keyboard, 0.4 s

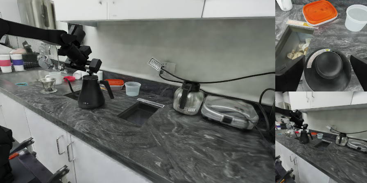R -247 162 720, 23 66 72, 95 1 -31, 66. Camera 357, 2 34 94, 100 -7 0

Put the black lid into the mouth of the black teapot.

> a15 r40 s47
